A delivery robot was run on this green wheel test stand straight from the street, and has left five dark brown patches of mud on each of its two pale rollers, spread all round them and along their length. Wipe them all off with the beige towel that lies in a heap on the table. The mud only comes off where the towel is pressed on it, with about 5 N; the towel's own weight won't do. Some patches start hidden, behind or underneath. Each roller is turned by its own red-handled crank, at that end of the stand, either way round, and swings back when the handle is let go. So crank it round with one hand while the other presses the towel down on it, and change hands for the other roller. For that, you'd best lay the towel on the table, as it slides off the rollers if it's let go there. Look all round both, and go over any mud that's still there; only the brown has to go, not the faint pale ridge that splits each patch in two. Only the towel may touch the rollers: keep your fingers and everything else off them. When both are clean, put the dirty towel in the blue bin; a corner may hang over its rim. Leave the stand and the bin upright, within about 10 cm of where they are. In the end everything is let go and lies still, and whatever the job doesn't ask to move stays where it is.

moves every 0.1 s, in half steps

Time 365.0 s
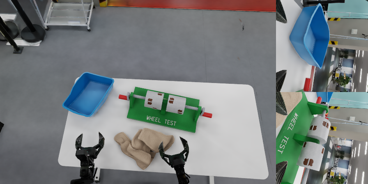C564 R539811339483517597597485519095e561778193 L428816351496520598599489506095e441783203

R492496500498492494460 L508498506498506507465
R483494499495484489460 L516496512496512514465
R475484499495476483463e582500516 L525488520496520522469e423496514
R469480501494470481475e603498526 L530488525495524526484e402492520
R465476500494466479492 L532490526496526528500
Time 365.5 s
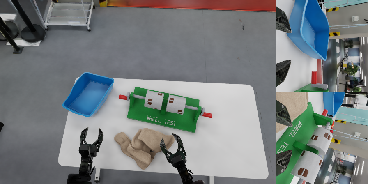C564 R534810339468526591589475538055e575777196 L433816354506525597600506492061e428782206

R465476500494468479500 L536488525495526526500
R466476499494468479500e569498545 L534488524493524527500e435490535
R466478499494468479500e569496553 L532484526496524528500e435488542
R465476500493468477500 L535486527496526528500
R465478500494468479500 L534488525494526529500
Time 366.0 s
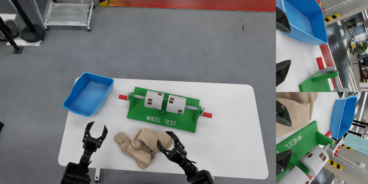C564 R525806338450541577568464564055e590777208 L441814360520534592591528469061e414779216

R465476502496468478500 L532484526496526528500
R469482501494468479500 L532484526495526526500
R466482499494468479500 L532488526495524526500
R469484501494468479500 L533484528496524528500
R467486501494468479500 L534486525496526528500
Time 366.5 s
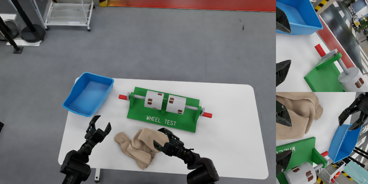C564 R517803337440556557540459582055e599775228 L449813366530546584572546449061e404775230

R470490503495468476500 L532484526496526528500
R469496501493468477500 L531490527494524529500
R469498501494468479500 L531488528496524528500
R471500502494468479500 L530488531496524528500
R473502501493468477500 L526494532494524529500
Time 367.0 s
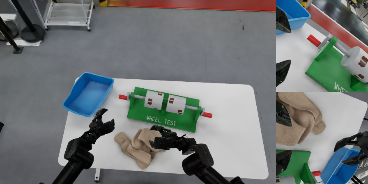C564 R509802336439571534506461592055e602770250 L457811372535559573545558432061e400769247

R471502502493470477500 L526494538496524528500
R470504503493470477500 L524496541496524528500
R467506501492468479500 L525500543493524527500
R469506501492468479500 L524500547495524526500
R470510503493470477500 L524504554496526528500
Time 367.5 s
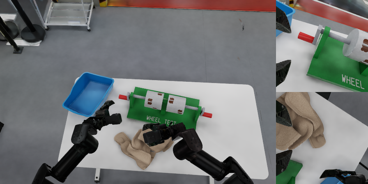C564 R502804335448584512473470591055e596764269 L463812381534571561514561422061e402763265

R469510501493468477500 L521512558494524529500
R469512501492468479500 L518512563495522526500
R474510503493474481500 L517512558496522524500
R482508501496482487500 L508508541497514518500
R482508501496480487500 L506506534498510513500
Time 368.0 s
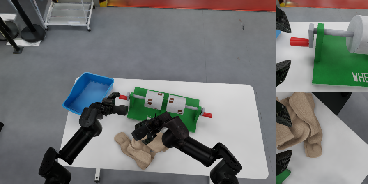C564 R496806334460591497450481584055e587759282 L467815393529580553489558419061e411756281

R479510500493478483500 L507508531498510513500
R480506502494482487500 L505506526497508511500
R484506501497482488500 L504500513499504504500
R485508500497484488500e473464535 L502498506
R483506499497484488500e473460535
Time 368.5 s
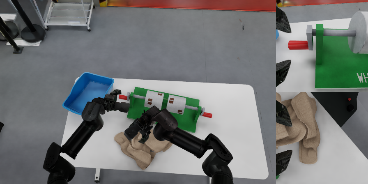C564 R491809334472595486434491575055e578753290 L468817397527582550481555419061e416753286

R490506503497486488500
R487506499495486489500
R487506499497486490500
R488504501498488492500e474466524
R494504502498494494500e489472518
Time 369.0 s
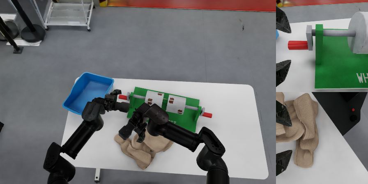C564 R488810333482596480425499566055e571747296 L468817397527582550481556419061e416753286

R502500506
hold
hold
hold
R500526500 L503516510
R500552500 L508530521
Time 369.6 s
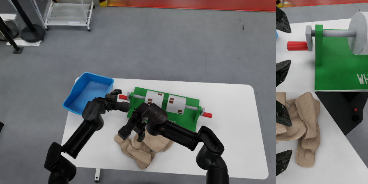C564 R488813334483597481424500565055e570745297 L469818399527582551481556419061e417753287

R501542498 L504524513
R501532498 L503524516
R498530501e497494503 L505530524
R499536498e497494503 L510532520
R504526501 L504524515
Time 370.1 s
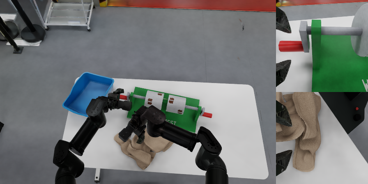C564 R488821334483597481424500565055e569746297 L471825403527582550481556419061e425752291

R504522501 L499516511
R504516499 L500514508
R505512496 L501512510
R505512496 L503512510
R505510496 L500512508
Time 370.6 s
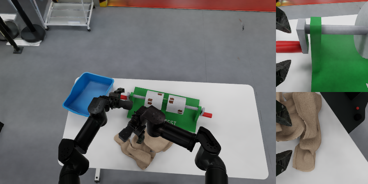C564 R488822334483597481424500565055e568746297 L472828406527582550481556419061e431751293

R505510496 L500512508
R506510498 L502512508
R506510498 L502508506
R505510496 L499504502
R505510496e503494503
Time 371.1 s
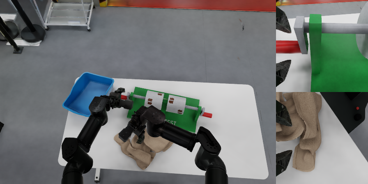C564 R488822334483597481424500565055e568746297 L472830407527582550481556419061e435750294

R505510496e503494503
R508510498
R506510500
R506510500
R506508498
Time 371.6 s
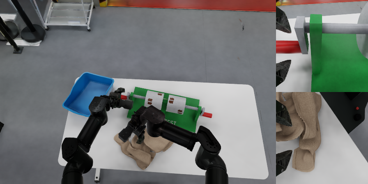C564 R488822334483597480424500565055e568745297 L472830407527582550481556419061e435750294

R506508498
R506508498
R506508498499500498460 L500500500500500500460
R506508498499500498460 L500500500500500500460
R504510501500500500460 L500500500500500500460
R504510501500500500465 L500500500500500500466
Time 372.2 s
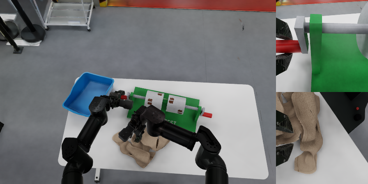C564 R487821335483597481424499565022e568745297 L472831407527582550481556419028e435750294

R507512496499500498475 L500500500500500500474
R510514493499500498483 L500500500500500500474
R510514493498500499486 L500500500500500500474
R511512495497502497486
R511512495497502497486
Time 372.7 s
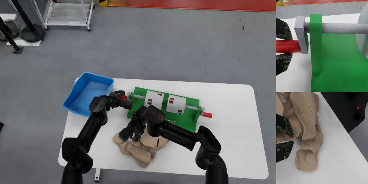C564 R487821335482597481424499565015e568745297 L472831407527582550481556419028e435750294

R509512495
R509512495
R509512495
R509512495
R509512495
R509510495
R511510495
R510510493
R513494494499504498490 L497498488
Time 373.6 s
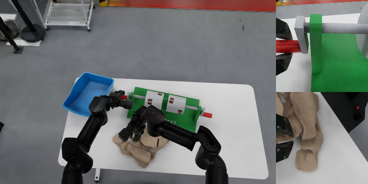C564 R487821334482597481424499565015e569745297 L472831407526582550481556419028e433750294

R516478497502508499490 L495498476
R519456501505514503490 L492490465
R516438504508516506487 L490482457
R514428506508516506489 L490472459
R514428506508516506489 L491466463
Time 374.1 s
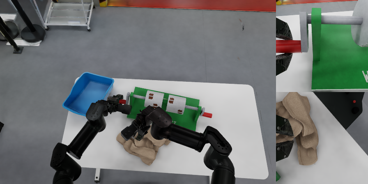C564 R492809334478597488434495575011e578743296 L470827398526583550481555419028e421755287

R512428507508516506489 L494458473
R512430505508516506490 L496454478
R515430508510516505490 L499456488
R520430511510518505490 L500460494
R525434514510520505490 L500476494
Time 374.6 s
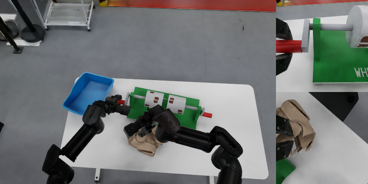C564 R496792336473596498447486584011e585739295 L469817394526582550481555419028e414755283

R527436515510520507490 L500490492500498500490
R532442516510518507490 L500500485
R532444518510520507490e533474492 L500504479498496499490
R535450521510520505490e533474492 L498510471496496499490
R538452522510520505490 L499512467494496500490
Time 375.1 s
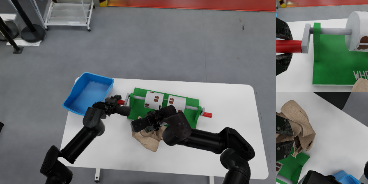C564 R503780340469595510462478590011e592734294 L469815392525581552484557419028e412756282

R540458524510520505490 L499512467494496500490
R540460524510520507490 L499512467494496500490
R541464526510522507490 L501512466494494500490
R543466525510522505490 L500510465496494499490
R543468525510520505490 L502510464495496497490
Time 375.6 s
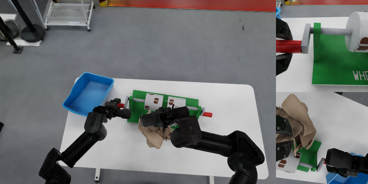C564 R514770346467591525483469593011e599732290 L468815386522582552489556418028e410758279

R541468526510520505490 L503512466493496498490
R525480516507512504490 L503512474494498500490
R522482512507510504490 L504510476
R525482514505512503490 L504510476496500499490
R525480516505512503490 L503512474
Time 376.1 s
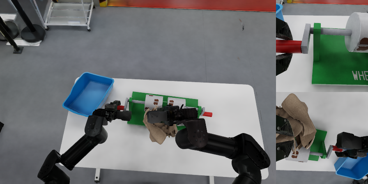C564 R521766350468589533495464593011e603732288 L468815383522583552492555417028e409759277

R518484511505508503490 L504512478496498499490
R518486511505506503490 L505512480
R515490508504506501490 L505512480
R513490509504506501490 L505510480496500499490
R513488509502506501490 L505510480
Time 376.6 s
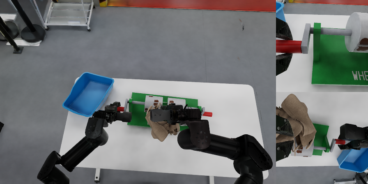C564 R524763352469587537501461592011e604731287 L468815381521582553493555417028e409760276

R512490507502506501490 L505512482494500500490
R508492506 L503512482
R503496503 L505510482
R503496503 L504510486
R503496503e499510498 L505512488
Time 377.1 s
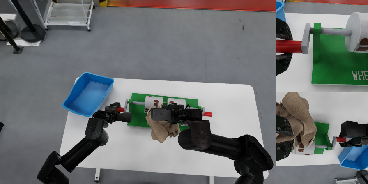C564 R526762353469587539503460592011e605731287 L468815380521583552494554416028e409760275

R503496503e499510498 L505512488
L503510489
L503510489
L505510488
L505510488
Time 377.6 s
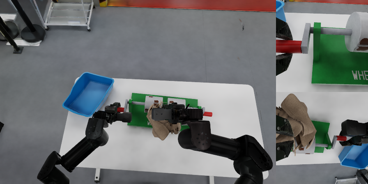C564 R526762353469587539503460591011e605732287 L468815380521583552494554416028e409760275

L503510489
L503510489
L505510488
L505510488
L505510488
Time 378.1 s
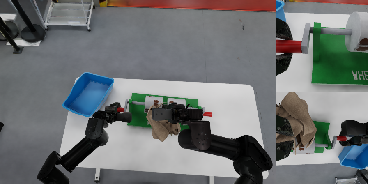C564 R526762353469587539503460592011e604732287 L468815380521583552494554416028e409760275

L503510489
L503510489
L505510488
L505510488
L503510489
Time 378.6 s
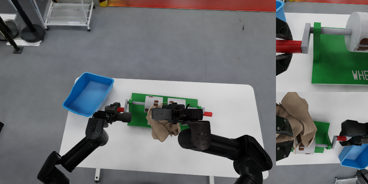C564 R526762353469587539503460592011e604732287 L468816380521583552494554416028e409760275

L505510488
L505510488
L505510488
L503510489
L503510489
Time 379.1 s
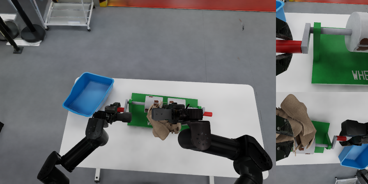C564 R526762353469587539503460592011e604732287 L468816380521583552494554416028e409760275

L505510488
L505510488
L503510489
L503510489
L505510488
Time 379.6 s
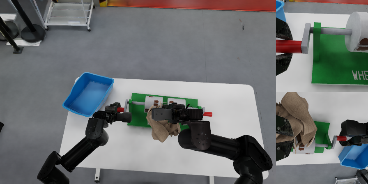C564 R526762353469587539503460592011e604732287 L468816380521583552494554416028e409760275

L505510488
L505510488
L503510489
L503510489
L505510488
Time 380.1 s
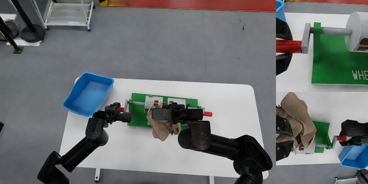C564 R526762353469587539503460592011e604732287 L468816380521583552494554416028e409760275

L505510488
L503510489
L503510489
L505510488
L505510488
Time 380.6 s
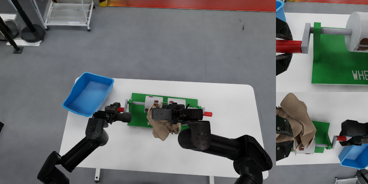C564 R526762353469587539503460592011e604732287 L468816380521583552494554416028e409760275

L503510489
L503510489
L505510488
L505510488
L503510489
L503510489
L505510488
L505510488
L503510489
L503510489
L505510488
L505510488
L503510489
L503510489
L505510488
L505510488
L505510488
L503510489
L503510489
L505510488
L505510488
L503510489
L503510489
L505510488
L505510488
L503510489
L503510489
L505510488
L505510488
L503510489
L503510489
L505510488
L505510488
L505510488
L503510489
L503510489
L505510488
L505510488
L503510489
L503510489
L505510488
L505510488
L503510489
L505510488
L505510488
L503510489
L503510489
L505510488
L505510488
L503510489
L503510489
L505510488
L505510488
L505510488
L503510489
L503510489
L505510488
L505510488
L503510489
L503510489
L505510488
L505510488
L503510489
L503510489
L505510488
L505510488
L503510489
L503510489
L505510488
L505510488
L503510489
L503510489
L505510488
L505510488
L503510489
L503510489
L505510488
L505510488
R504502522501502502491 L503510489
R510506541 L503510489
R519508559501508502491 L505510488
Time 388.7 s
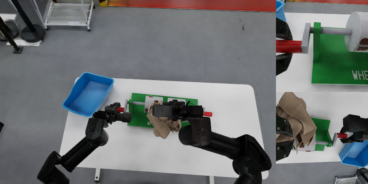C564 R527763358469586540504459591010e604733287 L468816380521583552494554416028e408760275

R522508569502510501491 L505510488
R516506554502506501491 L503510489
R517508553501506502491 L502486501497508497490
R518512563501508502491 L502462514498514494490
R517512553500508500491 L501456518502510493490
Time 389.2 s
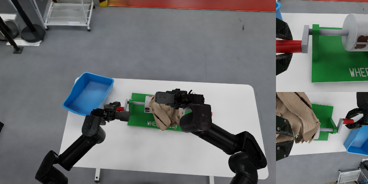C564 R531764373470585543510457590010e601734289 L469813380526583549490552415027e408758276

R512528528 L500452529505504496490
R509546516 L500450537
R506550505 L501454548
R506540498 L502470543
R502522499 L501480548
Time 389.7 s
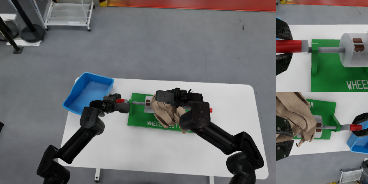C564 R532771377471585544511457590010e599737288 L470804390528582550489554417027e411754282

R502522501 L502486551
R504522501 L502498551
R502520499 L502508551
R502518501 L501520548
R501518502 L501530541
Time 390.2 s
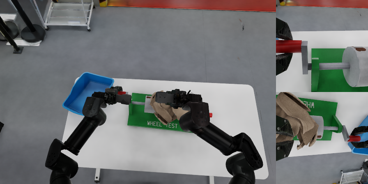C564 R532775377471585544511458590010e599739288 L471806402528582550489555417027e419751289

R502518501 L499540534
R502516499 L499546525
R502516499 L496552516
R502516501 L496556507
R502514499 L496538501
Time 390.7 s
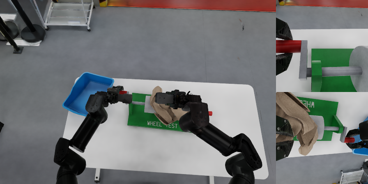C564 R532777378471585544510457590010e599740287 L472816407528581551490555417027e427750292

R504512499 L494532495
R504514499 L493534492
R504514499 L493538490
R504512499 L493526492
R506512498 L493520492
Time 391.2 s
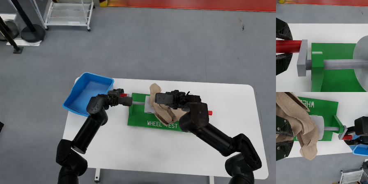C564 R532778378470585544510457590009e599741287 L472822406528582550490555417027e428752292

R506512498 L493516492
R506512498 L495518489
R506510498 L495516489
R506510498 L493514492
R504510499 L493514492
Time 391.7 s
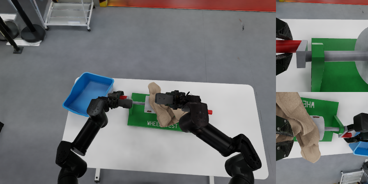C564 R532779378471585543511458590009e599741287 L472826404528582550490554417027e428754290

R504508499 L494510495
R502504499 L494508495
L495506497
L495506497
L496504499
